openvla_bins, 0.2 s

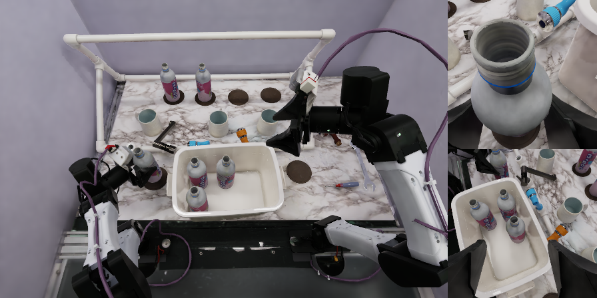R 121 -52 564, -90 -8 43, 31 -82 48, 73. L -262 44 796, 63 -57 53, 77 55 -31, 64. Camera 855, 0 -49 -87

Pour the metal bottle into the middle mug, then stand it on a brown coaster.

128 128 128 128 128 128 203 128 132 137 131 126 129 156
